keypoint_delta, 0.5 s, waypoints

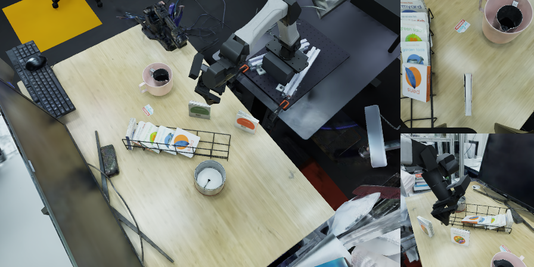R 46 1074 702, -48 87 11, 22 0 98, 69. Camera 1245, 0 89 45, 100 0 0

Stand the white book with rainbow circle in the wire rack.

R447589508508503503505503494
